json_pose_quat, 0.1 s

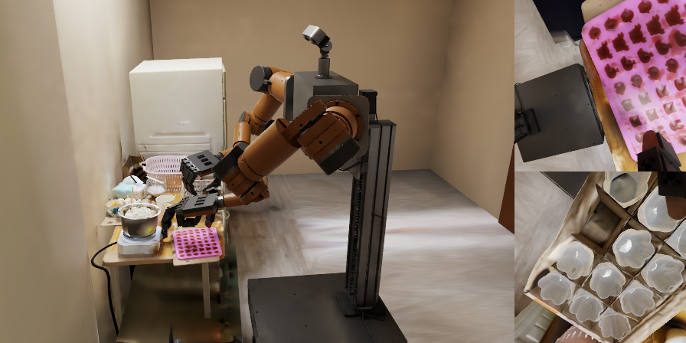R 524 -257 79, 7 -2 -100, -100 6 -7, 34, tips -96 -78 145, -92 -110 148, -69 -128 147, -37 -90 43, -20 -109 34. L 532 36 50, -11 -21 -97, 89 40 -19, 128, tips -93 55 162, -162 190 135, -139 209 120, -37 90 43, -18 109 35. Base. Head 0 49. Camera 493 1721 897, -11 -93 -34, -99 12 0
{"right": {"position": [0.524, -0.257, 0.079], "rotation": [0.017, -0.683, 0.729, -0.031], "gripper": 0.034, "thumb": [-0.096, -0.078, 0.145], "index": [-0.092, -0.110, 0.148], "middle": [-0.069, -0.128, 0.147], "ring": [-0.037, -0.090, 0.043], "little": [-0.020, -0.109, 0.034]}, "left": {"position": [0.532, 0.036, 0.050], "rotation": [0.008, 0.532, 0.838, -0.119], "gripper": 0.128, "thumb": [-0.093, 0.055, 0.162], "index": [-0.162, 0.190, 0.135], "middle": [-0.139, 0.209, 0.120], "ring": [-0.037, 0.090, 0.043], "little": [-0.018, 0.109, 0.035]}, "base": [0.000, 0.000, 0.000], "head": [0.002, 0.849]}

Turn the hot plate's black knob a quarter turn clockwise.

{"right": {"gripper": 0.033, "thumb": [-0.095, -0.078, 0.145]}, "left": {"position": [0.531, 0.031, 0.049], "rotation": [0.007, 0.531, 0.838, -0.121], "gripper": 0.127, "middle": [-0.140, 0.209, 0.118], "ring": [-0.037, 0.091, 0.042], "little": [-0.019, 0.109, 0.034]}, "head": [0.001, 0.850]}
